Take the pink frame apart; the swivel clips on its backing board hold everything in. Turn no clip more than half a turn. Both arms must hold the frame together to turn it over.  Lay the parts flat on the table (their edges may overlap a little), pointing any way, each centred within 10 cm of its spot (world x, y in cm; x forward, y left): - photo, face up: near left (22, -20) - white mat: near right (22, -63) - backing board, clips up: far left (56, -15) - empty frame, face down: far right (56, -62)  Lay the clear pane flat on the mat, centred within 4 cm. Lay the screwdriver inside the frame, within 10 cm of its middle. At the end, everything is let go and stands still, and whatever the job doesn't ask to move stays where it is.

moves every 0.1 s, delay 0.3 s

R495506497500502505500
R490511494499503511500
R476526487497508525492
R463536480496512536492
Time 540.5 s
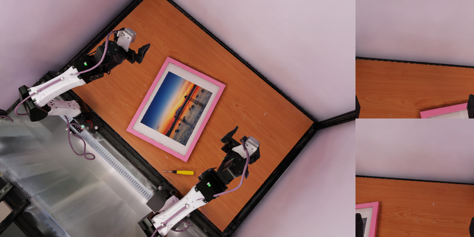C578 R564756286554536576580507441088 L463761384562534571577494436087

R451545473493517544489
R446549466491522549494
R443554463486526550489
R441556460483529551493
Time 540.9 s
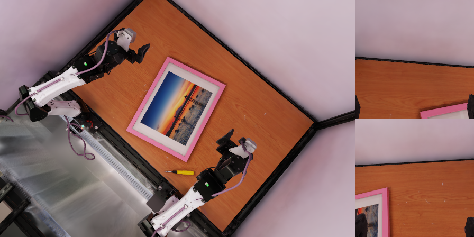C578 R556766283546553571572525435078 L463761384562534571577494436087

R439557459478531547489
R440557457474532543493
R440559456469530537489
R441564453464529533493
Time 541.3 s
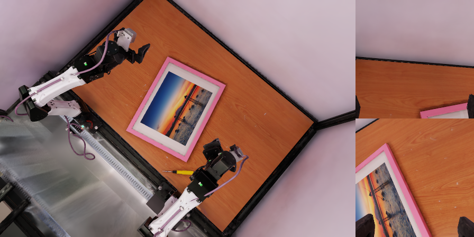C578 R541781276530577556544541420067 L463761384562534571577494436087

R445565453462525525491
R450562454463522518494
R462559459469517510494
R473557464475513504500
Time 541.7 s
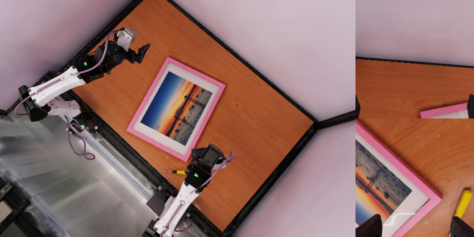C578 R522798267507596528512527404055 L463761384562534571577494436087

R485553472484510500500
R494550482492507498500
R500538490497505497500
R503526496500503497500
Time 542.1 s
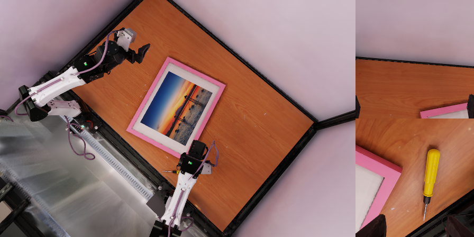C578 R509818256495600498499498400049 L463761384562534571577494436087

R504512500501502497500
R504505500501501497500
R503501497
R502500495498501498500
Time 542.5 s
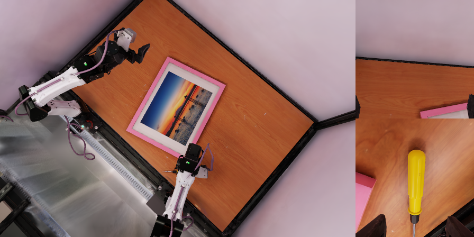C578 R507830253495600493495493400049 L463761384562534571577494436087

R501500493497501498500
R501500492496501499500
R501500492497501499500
R500499493497500500500
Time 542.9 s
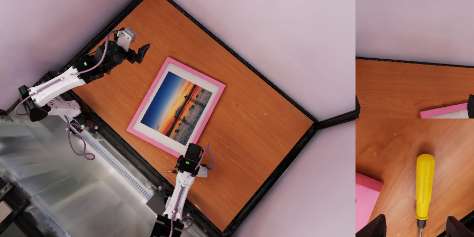C578 R508831254496600496494496400049 L463761384562534571577494436087

R499500493
R498499495
R499500497
hold
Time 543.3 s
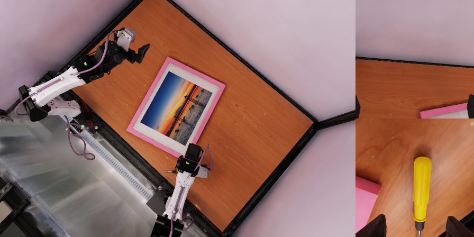C578 R508831253498600495494495400049 L463761384562534571577494436087

hold
hold
hold
R500506502
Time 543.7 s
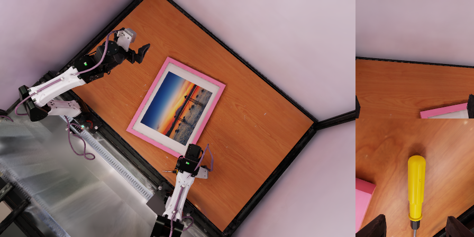C578 R508831252497600493494493400049 L463761384562534571577494436087

R500513503
R500521503499500500500
R501526505
R502525506501500500500
R502522507503500499500
R503518507504500498500
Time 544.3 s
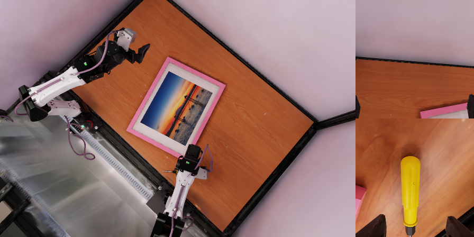C578 R507834250496599490494490401049 L463761384562534571577494436087

R502516506504500498500
R503511507504500499500
R503507507504500499500
R503503508503500499500
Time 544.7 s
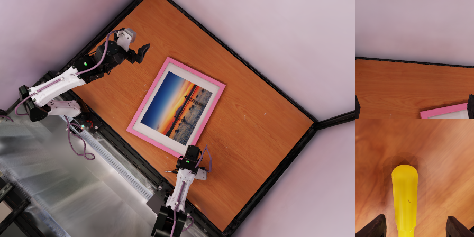C578 R507841249495599489494488401049 L463761384562534571577494436087

R502502507503499499500
R501502506
R502502505
R501502504
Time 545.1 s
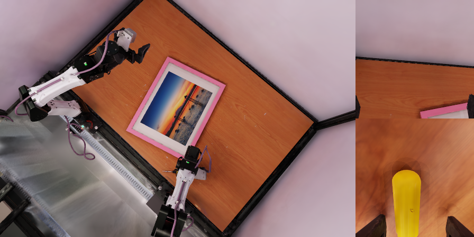C578 R507843250496599490494489401049 L463761384562534571577494436087

R501501502
hold
hold
hold
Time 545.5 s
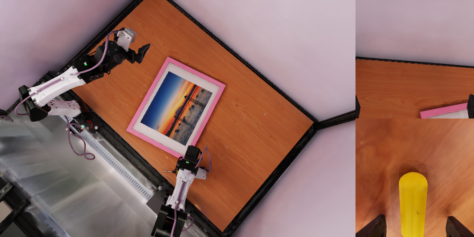C578 R508843251497600492494491401049 L463761384562534571577494436087

hold
R499501500500500500460
R500501500500500500460
R500501500500500500467
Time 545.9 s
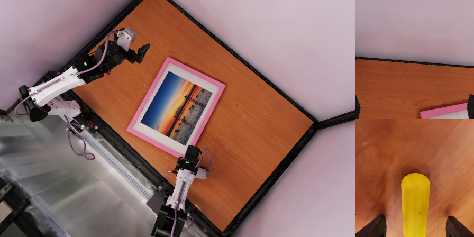C578 R508843251497600492494492401049 L463761384562534571577494436087

R500500500500500500483
R500500500500500500483
R500500500500500500483
R500494500
